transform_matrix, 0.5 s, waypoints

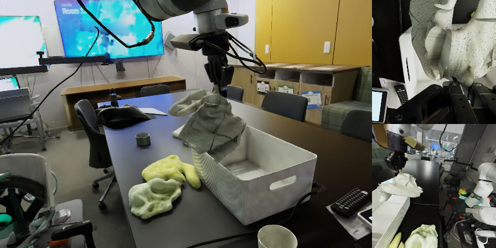R 625 143 389, 15 6 -99, 4 100 7, 13. Camera 276 -446 520, 35 89 -30, 92 -39 -6
matrix: -0.987 0.045 0.154 0.625 0.055 0.997 0.060 0.143 -0.150 0.068 -0.986 0.389; gripper: 0.013

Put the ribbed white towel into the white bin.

matrix: -0.977 0.044 0.208 0.744 0.057 0.997 0.059 0.199 -0.205 0.069 -0.976 0.372; gripper: 0.000
